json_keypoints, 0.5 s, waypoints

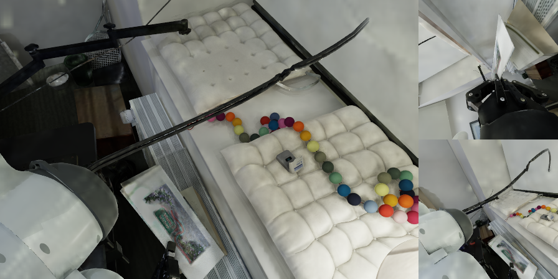R 358 -135 130, 37 93 2, -44 20 -88, 3. Camera 394 -369 897, 15 56 -81, 97 -26 0
{"arm": {"points": [313.2, -246.6, 127.2, 362.8, -137.4, 139.9, 352.6, -132.9, 119.6]}}

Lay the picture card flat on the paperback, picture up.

{"arm": {"points": [284.9, -289.1, 54.3, 338.7, -187.3, 89.5, 336.5, -181.5, 70.4]}}
